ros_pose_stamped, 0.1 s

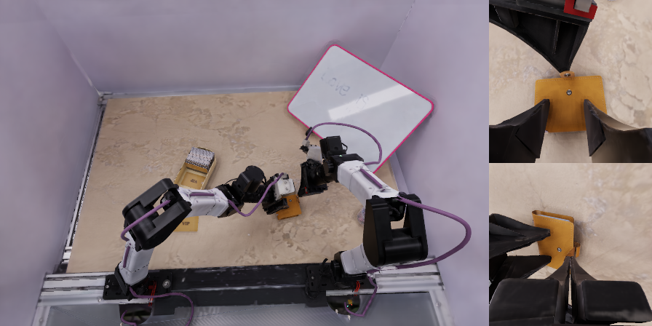R 263 -213 50, 20 44 -88, 17 -90 -41, 0. L 248 -161 39, 10 -90 -43, -99 -10 -3, 50. Camera -86 -27 938, 47 0 -88, -4 -100 -2
right_pose: {position: {x: 0.2633, y: -0.2129, z: 0.0497}, orientation: {x: -0.966, y: -0.063, z: -0.120, w: 0.218}}
right_gripper: {position: 0.0000}
left_pose: {position: {x: 0.2477, y: -0.1611, z: 0.0395}, orientation: {x: 0.622, y: -0.574, z: 0.404, w: 0.347}}
left_gripper: {position: 0.0500}

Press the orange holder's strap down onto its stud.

right_pose: {position: {x: 0.2565, y: -0.1984, z: 0.0460}, orientation: {x: -0.968, y: -0.045, z: -0.107, w: 0.222}}
left_pose: {position: {x: 0.2409, y: -0.1518, z: 0.0192}, orientation: {x: 0.638, y: -0.581, z: 0.377, w: 0.337}}
left_gripper: {position: 0.0495}
